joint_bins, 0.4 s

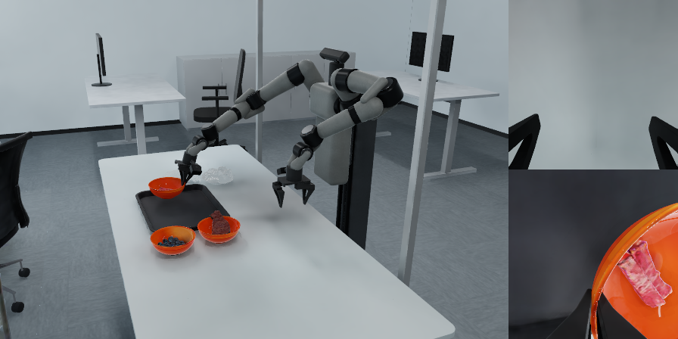R joints -52 26 -57 -67 -22 21 -54, 602 -161 78, 30 4 -95, 95 11 30, 4. L joints -60 90 -78 -128 -4 27 -54, 309 308 140, 2 0 -100, -100 1 -2, 89. Camera 967 1695 823, -33 -88 -34, -94 35 0

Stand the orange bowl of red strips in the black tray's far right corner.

132 113 142 155 116 117 129 0 128 128 128 128 128 128 128 253
